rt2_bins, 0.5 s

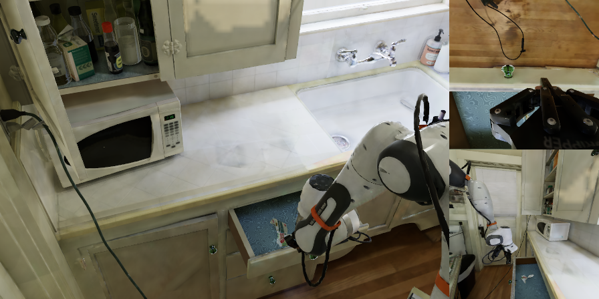R 435 -168 -54, 7 -2 -100, 53 85 2, 0. Camera 158 572 1075, 46 -58 -68, -78 -62 0

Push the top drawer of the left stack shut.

0 135 123 77 113 106 129 254
